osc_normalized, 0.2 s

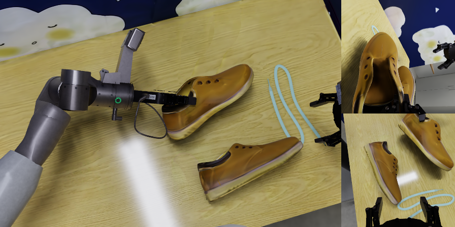R 255 -350 209, 15 60 -79, 97 -24 0, 70. L 394 -119 140, -24 -92 -30, -41 -18 89, 9. Camera 104 12 1051, 29 -8 -95, -27 -96 0

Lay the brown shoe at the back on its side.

[0.000, 0.000, 0.000, 0.000, 0.000, 0.000, -0.99, -0.114, 0.015, -0.042, -0.152, 0.142, -0.107, 1.00]
